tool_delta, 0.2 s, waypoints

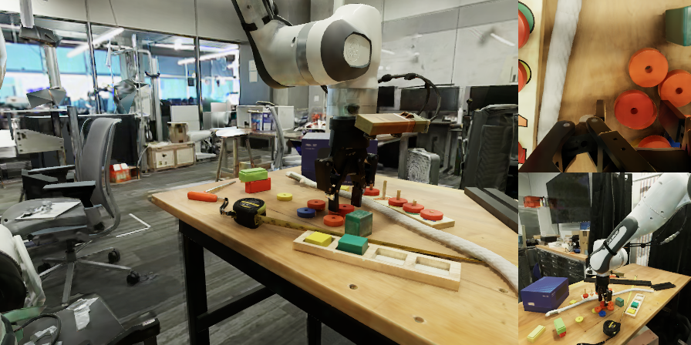R 164 197 603, 0 100 0, -86 0 -51, 52. Camera 220, 0 21 98, 100 1 0

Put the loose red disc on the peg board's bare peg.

R500501498500500500499
